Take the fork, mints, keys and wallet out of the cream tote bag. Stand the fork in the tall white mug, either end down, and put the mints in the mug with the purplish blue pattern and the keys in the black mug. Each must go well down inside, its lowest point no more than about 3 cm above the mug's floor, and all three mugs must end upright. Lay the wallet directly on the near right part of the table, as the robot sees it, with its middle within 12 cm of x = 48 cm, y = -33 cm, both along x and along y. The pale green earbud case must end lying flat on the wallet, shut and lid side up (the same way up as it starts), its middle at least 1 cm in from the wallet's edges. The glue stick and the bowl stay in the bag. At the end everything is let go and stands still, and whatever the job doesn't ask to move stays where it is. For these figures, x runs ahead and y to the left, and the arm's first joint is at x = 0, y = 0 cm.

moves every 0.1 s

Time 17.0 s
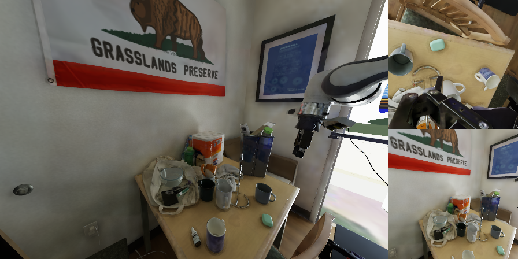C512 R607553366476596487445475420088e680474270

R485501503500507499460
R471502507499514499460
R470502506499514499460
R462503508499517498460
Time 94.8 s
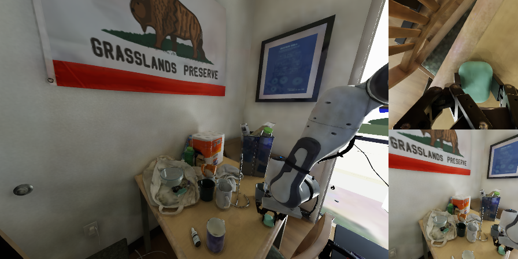C512 R596644374501600501407500537045e623482322

R511454508
R523444512
R540440518
R551440521
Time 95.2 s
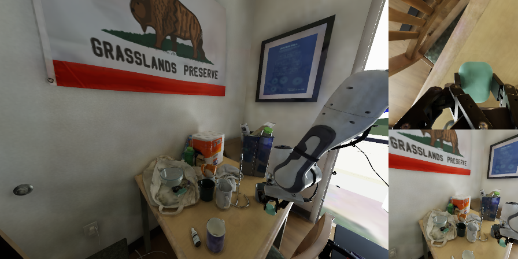C512 R602631380501600501407500536045e632476316

R551450521
R547459520
R542468520
R540476523
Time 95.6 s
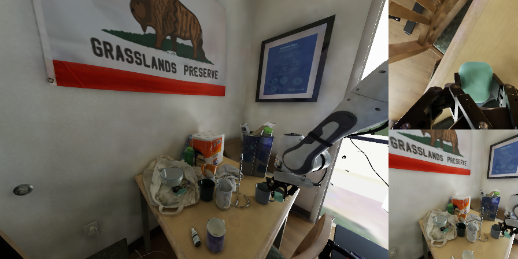C512 R614619387499600501408499538045e644472310

R539481529
R539484534
R530489527499498498490
R528494530
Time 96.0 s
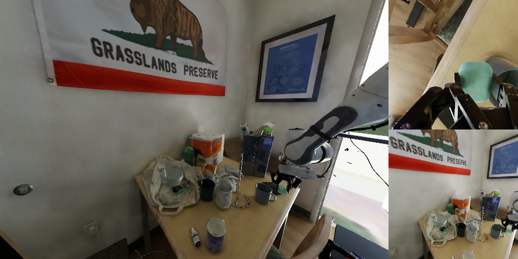C512 R623615394499600501407498537045e647471310

R528499534
R531502541
R527504535498500497490
R526508538498500497490
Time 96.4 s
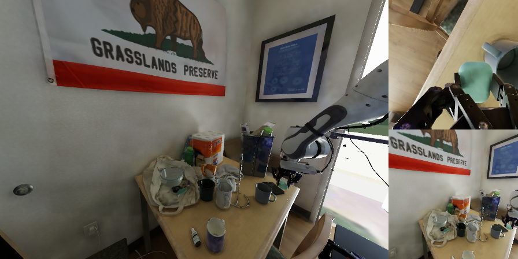C512 R630614403499600502407498537045e645473314

R524512541498500497490
R526514546
R521513537498500498490
R519517539498500498490
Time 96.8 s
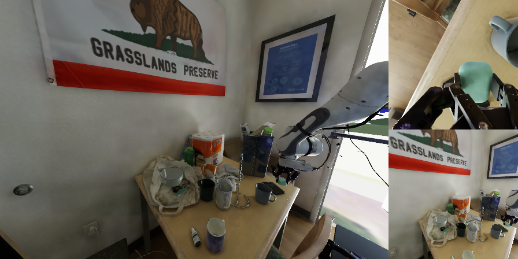C512 R635616413499600502407499537045e641476321

R516520541498499498490
R515523544
R513521539497499499490
R512521536497500499490
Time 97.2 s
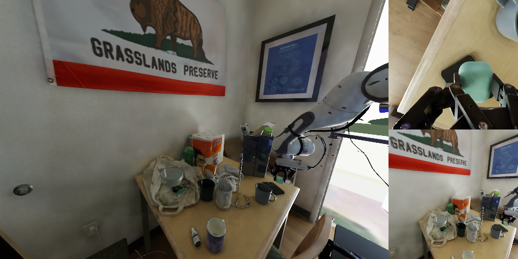C512 R639620422500600502407499537045e638481329

R510520532
R509518530
R508516526
R507514522
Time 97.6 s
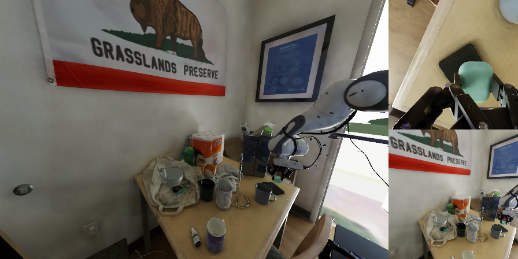C512 R640624429500600501407500537045e636486336

R506512519
R505511517
R505510515
R506509515
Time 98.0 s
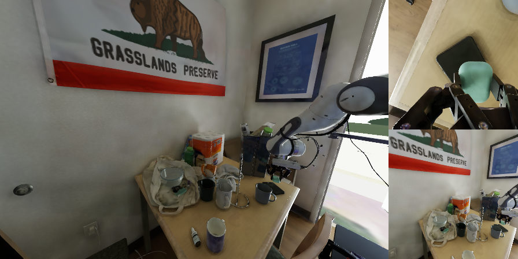C512 R641626432500600501407500537045e635488339

R506509514
R505508512
R504507509
R504506507
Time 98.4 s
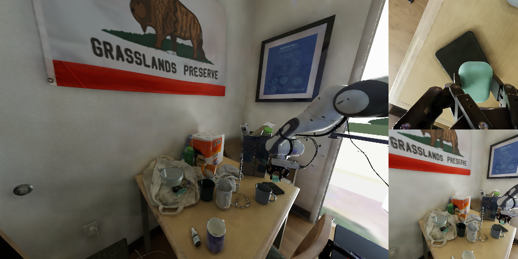C512 R642627435501600501407500537045e635490341

R503506505
R503505504
R503504504
R503503503
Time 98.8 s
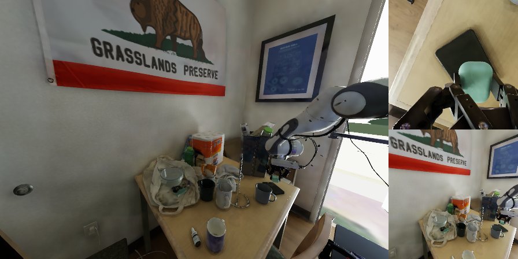C512 R642628435500600500407500537045e635491342

R501502502
hold
hold
hold
